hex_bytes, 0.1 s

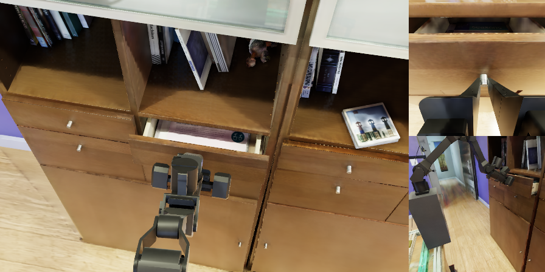R -22 1129 593, 15 55 82, 98 0 -17, 9. Camera 1059, 0 85 52, 100 0 0

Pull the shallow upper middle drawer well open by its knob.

7D97FE7BF800800800FFF
